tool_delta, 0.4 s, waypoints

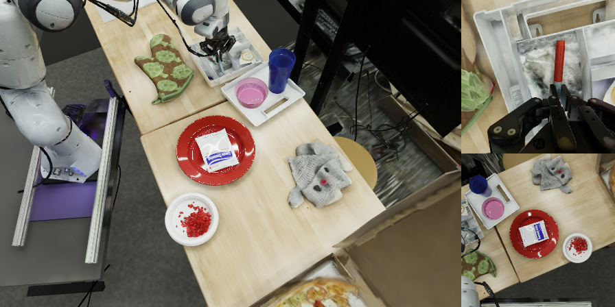R -51 869 844, 1 100 0, 96 -1 27, 11. Camera 915, -1 89 45, 100 1 0

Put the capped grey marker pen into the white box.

R497492428501500500533
